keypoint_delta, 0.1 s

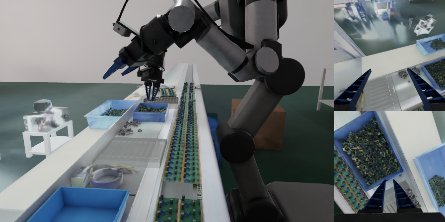R -80 244 1229, -11 98 -15, -86 -2 51, 20. L -160 83 798, -75 59 29, 36 0 93, 101. Camera 311, 0 24 97, 100 0 0

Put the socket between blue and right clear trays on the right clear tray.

R493502520485497489496498489
